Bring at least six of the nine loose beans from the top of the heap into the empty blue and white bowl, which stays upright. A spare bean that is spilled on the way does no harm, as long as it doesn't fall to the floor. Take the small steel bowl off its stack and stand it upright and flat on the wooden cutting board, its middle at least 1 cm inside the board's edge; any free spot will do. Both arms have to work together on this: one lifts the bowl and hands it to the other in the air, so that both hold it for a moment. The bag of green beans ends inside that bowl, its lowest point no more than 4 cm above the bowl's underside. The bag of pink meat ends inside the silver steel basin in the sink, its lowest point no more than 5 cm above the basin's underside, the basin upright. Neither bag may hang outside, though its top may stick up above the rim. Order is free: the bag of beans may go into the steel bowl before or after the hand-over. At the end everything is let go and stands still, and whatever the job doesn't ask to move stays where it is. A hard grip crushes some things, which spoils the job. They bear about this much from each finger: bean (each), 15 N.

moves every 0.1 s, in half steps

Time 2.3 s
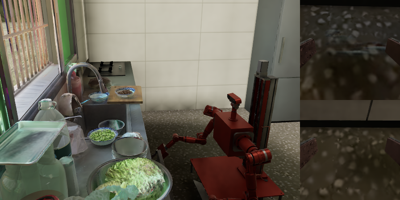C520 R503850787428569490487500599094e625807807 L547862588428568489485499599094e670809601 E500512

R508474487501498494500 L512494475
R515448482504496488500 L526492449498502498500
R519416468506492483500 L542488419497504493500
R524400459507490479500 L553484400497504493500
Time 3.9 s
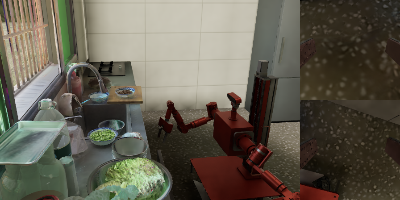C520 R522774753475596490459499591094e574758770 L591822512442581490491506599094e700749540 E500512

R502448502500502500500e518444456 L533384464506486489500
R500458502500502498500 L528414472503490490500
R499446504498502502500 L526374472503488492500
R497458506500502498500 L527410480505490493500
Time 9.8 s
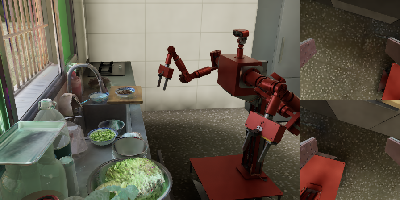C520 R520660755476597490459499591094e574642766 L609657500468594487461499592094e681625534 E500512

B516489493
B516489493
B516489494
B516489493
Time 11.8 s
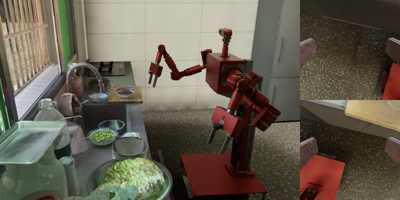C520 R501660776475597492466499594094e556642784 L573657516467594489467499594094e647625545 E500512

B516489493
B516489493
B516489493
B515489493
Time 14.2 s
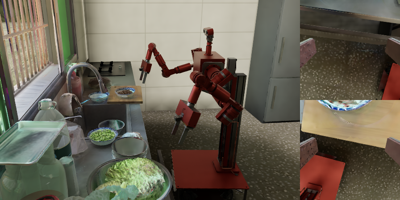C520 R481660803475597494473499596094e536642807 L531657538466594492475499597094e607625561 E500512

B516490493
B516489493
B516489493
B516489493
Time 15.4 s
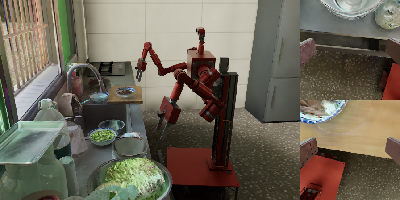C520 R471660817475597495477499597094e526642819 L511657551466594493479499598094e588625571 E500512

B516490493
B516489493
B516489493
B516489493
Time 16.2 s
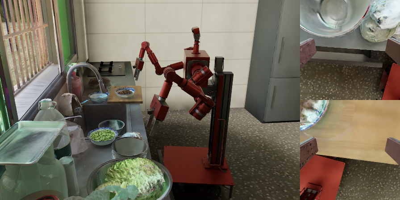C520 R466660826474597496480499598094e521642826 L498657559466594494481499598094e576625577 E500512

B516490493
B516490493
B516490493
B516489493
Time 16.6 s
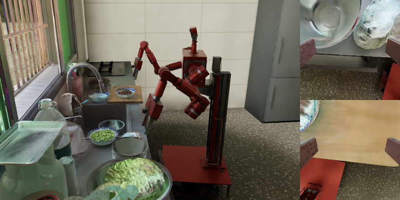C520 R463660831474597496481499598094e518642830 L492657563466594495483499599094e570625580 E500512

B516489493
B516489493
B516489493
B516489493
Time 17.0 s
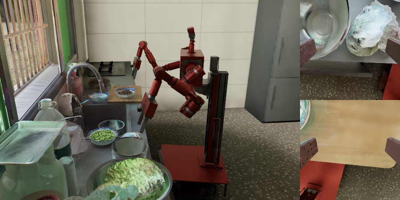C520 R460660837474597496483499598094e514642835 L484657568466594495484499599094e563625584 E500512

B516489493
B516489494
B516490494
B516490493
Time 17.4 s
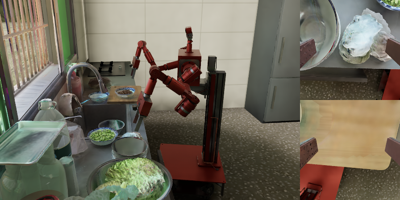C520 R457660842474597497484499599094e512642839 L478657573466594496486499599094e556625588 E500512

B516490493
B516489493
B516489493
B516489493
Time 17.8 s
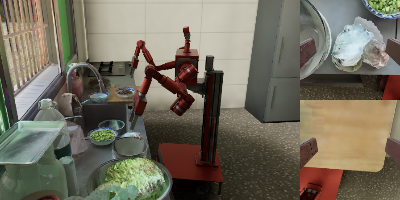C520 R454660847474597497485499599094e509642843 L472657578466594496487499599094e550625591 E500512

B516489493
B516490493
B511492496
B507495497
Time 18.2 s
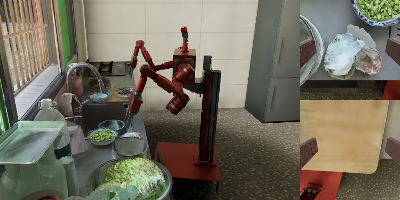C520 R452660851474597497487499599094e507642847 L466657582465594497488499599094e545625595 E500512

hold
hold
hold
hold
E657671
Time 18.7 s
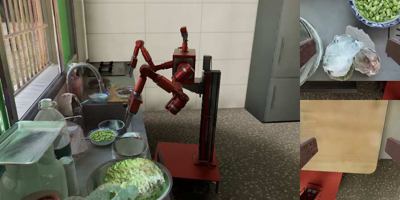C520 R452660852474597497487499599094e506642848 L466657583465594497488499599094e544625595 E504516

E657671
E614628
E545558
E507512
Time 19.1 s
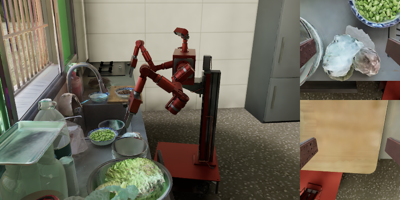C520 R452660852474597497487499599094e506642848 L466657583465594497488499599094e544625595 E531546

hold
hold
L504506506502488494500
L508514512506474492500
L512520518507462490500
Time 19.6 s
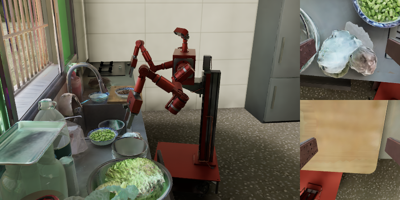C520 R452660852474597497487499599094e506642848 L467659584470595495474497596094e544625595 E531546

L517526522510454487500
L520528524511450485500
L519528526512446483500
L519530526512446483500
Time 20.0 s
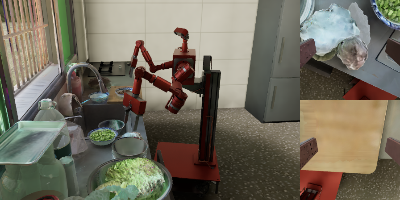C520 R452660852474597497487499599094e506642848 L471666589483598494438494578094e542622595 E531546

L519530526512446483500
L519528526512448483500
L518526525511452485500
L514522519507460488500
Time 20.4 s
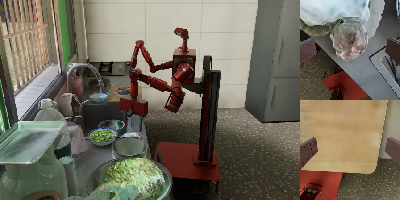C520 R452660852474597497487499599094e506642848 L475671594495600498414497552094e539620595 E531546

L512516514507468490500
L506508507504484495500
hold
hold
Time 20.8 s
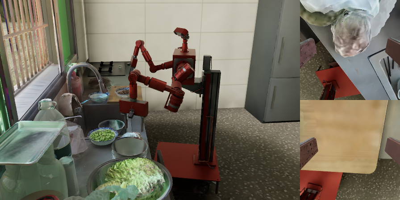C520 R452660852474597497487499599094e506642848 L476673596500600500408499539094e538620595 E531546

hold
L499522502500504500500
L498546504499506502500
L499554502
L500554500
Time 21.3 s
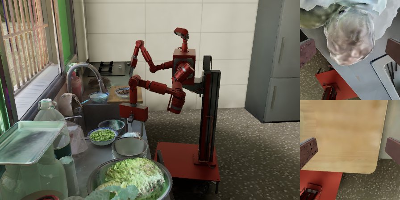C520 R452660852474597497487499599094e506642848 L476682596499600500409499542094e540621595 E531546

L502544501
L502532501
L500516500500500500460
L500504500500500500460
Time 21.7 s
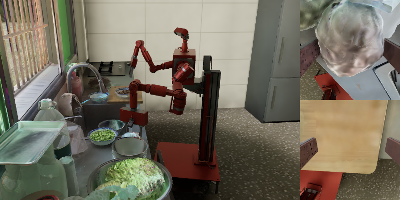C520 R452660852474597497487499599094e506642848 L475688597499600500409498542074e542623595 E531546

L501500498501498498460
L500498500500500500460
L500500500500500500460
L500500500500500500460
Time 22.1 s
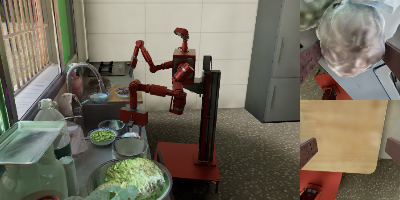C520 R452660852474597497487499599094e506642848 L476688596499600501409499542070e542623595 E531546

L510494522
L521490544
L524484560
L523476569
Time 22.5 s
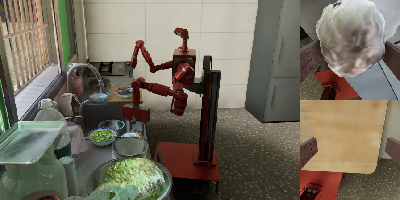C520 R452660852474597497487499599094e506642848 L480686606499600500409499541070e543624595 E531546

L513464571
L502456571
L496456561
L495462548
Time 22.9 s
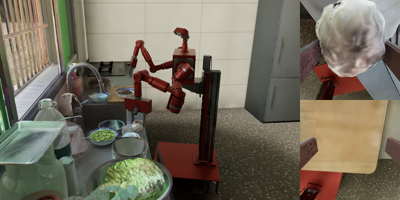C520 R452660852474597497487499599094e506642848 L481678620500600501409499541070e540621595 E531546

L496478524
L498494506
hold
hold
L493500525
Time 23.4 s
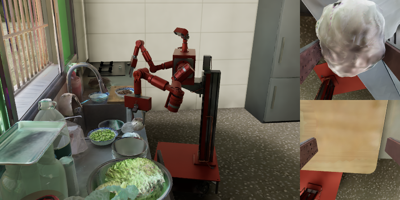C520 R452660852474597497487499599094e506642848 L481676623500600500409499541070e537618595 E531546

L486500553
L476500570498512499490
L467500582498524499490
L458500582500542500490
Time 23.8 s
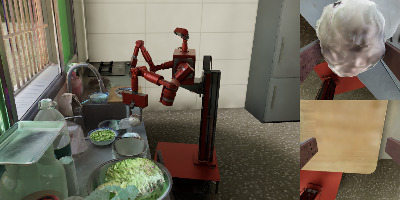C520 R452660852474597497487499599094e506642848 L475676638500600500415500553069e526609598 E531546

L454502578500556500490
L453502575498558499490
L453502575498558499490
L455504585500556500490
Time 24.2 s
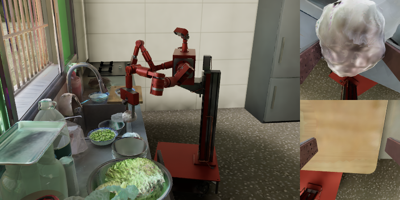C520 R452660852474597497487499599094e506642848 L464676655500600500446500584069e510597608 E531546

L455506596500552500490e418470565
L459508611498546499490e413474580
L462512623499540497490
L460518624502540501490
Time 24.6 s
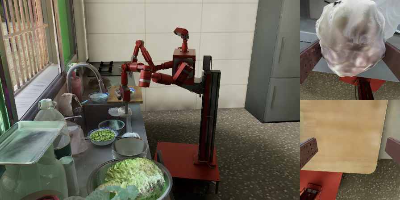C520 R452660852474597497487499599094e506642848 L456678675500600500473500596069e494591622 E531546

L457526621503540503490
L451536614509532508490
L443546613517524516490
L442556601518522519490
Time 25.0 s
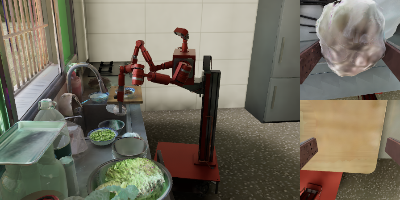C520 R452660852474597498487499599094e507642848 L443687703492599510499490600069e482595639 E531546

L438564595520524519490
L447578569515518515490
L456588547512512514490
L464596528510508513490
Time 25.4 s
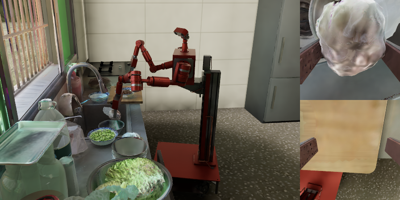C520 R452660852474597498487499599094e507642848 L432704717482596522513480597069e477607645 E531546

L467602516508508512490
L480594507503504508490
L492584503500502504490
L498568504
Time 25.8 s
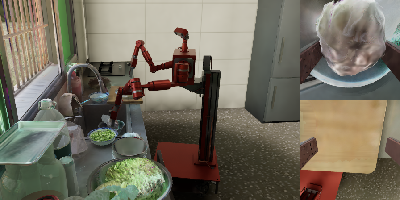C520 R452660852474597498487499599094e507642848 L428723719477594525517479596069e477618648 E531546

L502556501
L502542501
L500534500
L500518500
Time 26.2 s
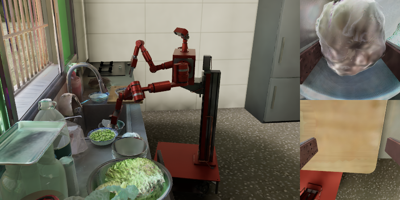C520 R452660852474597498487499599094e507642848 L428731718478594525517478596069e476624651 E531546

L502504501
hold
hold
L500500500500500500518
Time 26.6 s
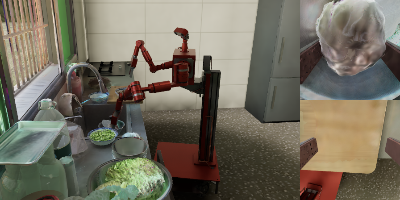C520 R452660852474597498487499599094e507642848 L428732718478594525517479596071e476624651 E531546

L500500500500500500518
L500498500500500500512
hold
hold
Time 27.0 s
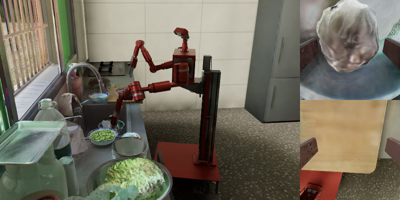C520 R452660852474597498487499599094e507642848 L428732719477594525517478596086e477623650 E531546

hold
L506474492
L513446486
L516418478
L520402474
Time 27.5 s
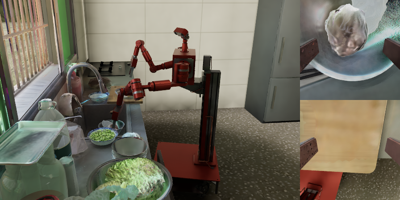C520 R452660852474597498487499599094e507642848 L431719716478594525518478596086e478616644 E531546

L525386463
L531380457
L543388435493490491500
L550402417484480480500
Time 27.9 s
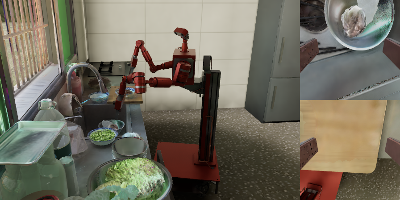C520 R452660852474597498487499599094e507642848 L440696704482596520512481598086e484603632 E531546

L557414407480476476500
L559420401478474475500
L559430392482476477500
L556438389484480480500
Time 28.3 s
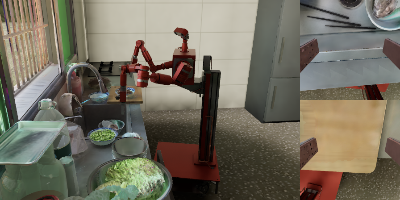C520 R452660852474597498487499599094e507642848 L452680682497600504492496600087e492593624 E531546

L552452383491488492508
L548460381497498503508
L546468374499500508500
L543474371501498509500
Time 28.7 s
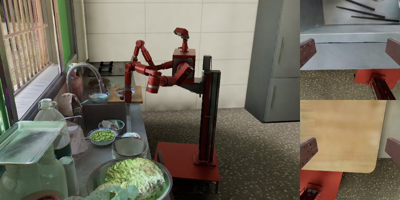C520 R452660853474597498487499599094e507642848 L461673660497600500490500600094e507596609 E531546

L542476374501498507500
L543474373501498507500
L543476373500498506500
L544476371500498506500
